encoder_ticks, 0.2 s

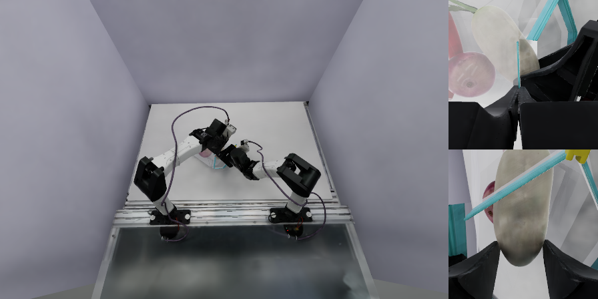R joints 49 101 43 31 14 77, 309 46 84, 74 50 -45, -15 -53 -84, 46. L joints -41 97 81 -44 -4 3, 313 56 145, 43 -28 -86, -66 -75 -8, 1. Camera -152 13 951, 50 1 -87, -1 -100 -2
2611,3194,2537,2396,2213,2921,46,1582,3155,2974,1551,1999,2081,1

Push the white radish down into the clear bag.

2616,3227,2560,2395,2257,2941,36,1585,3156,2978,1554,2012,2081,0
